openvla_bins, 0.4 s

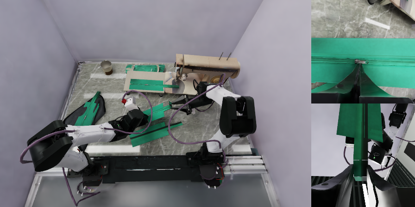R 91 14 784, -93 27 25, 17 92 -34, 24. L -54 68 847, 30 -43 85, 83 -32 -46, 0. Camera 861, 2 -51 -86

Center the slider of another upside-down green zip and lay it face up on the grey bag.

127 128 127 128 127 130 0 129 128 127 128 128 128 0
